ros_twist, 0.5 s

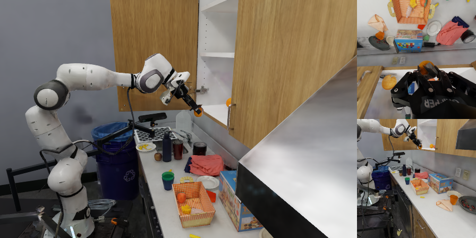R 571 217 554, 63 15 -76, -23 97 1, 48. Camera 487 -865 841, -1 96 -29, 100 1 0

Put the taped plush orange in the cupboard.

twist: {linear: {x: 0.204, y: 0.121, z: 0.000}, angular: {x: 0.04, y: -0.08, z: 0.16}}
gripper: {position: 0.008}
